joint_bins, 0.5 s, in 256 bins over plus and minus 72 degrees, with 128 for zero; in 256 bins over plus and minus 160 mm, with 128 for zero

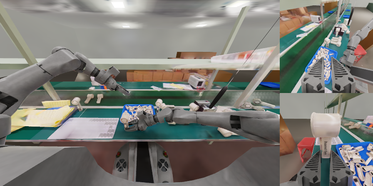R joints -34 -51 -87 -105 44 -8 24, 169 125 50, 9 86 -50, 100 -10 2, 39. L joints 32 67 33 -115 -45 60 -57, 284 118 300, 26 -66 -70, -93 -38 1, 28. Base. Camera -238 27 601, 87 0 -50, 0 -100 0

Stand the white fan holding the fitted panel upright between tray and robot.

125 134 126 135 125 132 127 0 128 128 128 128 128 128 128 64 128 128 128
